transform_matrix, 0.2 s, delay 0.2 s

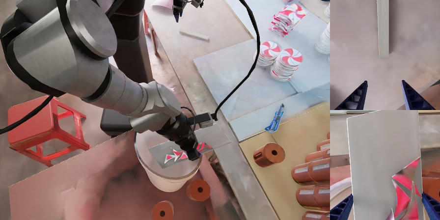R 250 -479 169, 48 2 -88, 32 -93 15, 92. L 172 265 92, 2 -1 -100, -36 -93 0, 49. Camera 186 -665 850, -7 42 -91, 100 6 -5
right matrix: 0.816 0.323 0.480 0.250 0.356 -0.934 0.024 -0.479 0.456 0.152 -0.877 0.169; gripper: 0.092
left matrix: 0.935 -0.355 0.022 0.172 -0.355 -0.935 -0.013 0.265 0.025 0.004 -1.000 0.092; gripper: 0.049

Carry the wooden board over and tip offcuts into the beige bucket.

right matrix: 0.681 0.278 0.678 0.258 0.417 -0.908 -0.046 -0.479 0.602 0.314 -0.734 0.189; gripper: 0.051
left gripper: 0.050
